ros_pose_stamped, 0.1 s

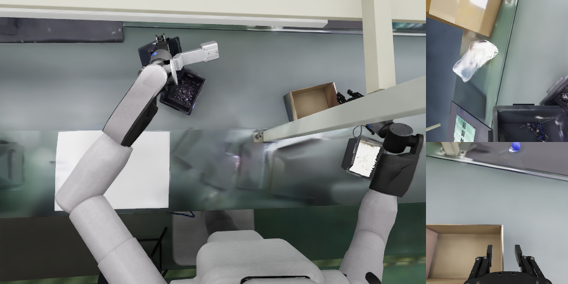R 534 -435 123, 68 15 -72, 22 -98 0, 35. L 662 216 221, 65 2 -76, -74 -22 -63, 2. Camera 304 150 1016, 6 -10 -99, -2 -100 10
right_pose: {position: {x: 0.5342, y: -0.4347, z: 0.1228}, orientation: {x: -0.921, y: -0.103, z: -0.373, w: 0.041}}
right_gripper: {position: 0.0353}
left_pose: {position: {x: 0.6623, y: 0.2164, z: 0.2213}, orientation: {x: -0.735, y: 0.584, z: -0.263, w: 0.223}}
left_gripper: {position: 0.0020}

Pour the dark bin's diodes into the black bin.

right_pose: {position: {x: 0.5342, y: -0.4347, z: 0.1227}, orientation: {x: -0.921, y: -0.103, z: -0.373, w: 0.042}}
right_gripper: {position: 0.0360}
left_pose: {position: {x: 0.6549, y: 0.1860, z: 0.2276}, orientation: {x: -0.671, y: 0.635, z: -0.271, w: 0.270}}
left_gripper: {position: 0.0000}
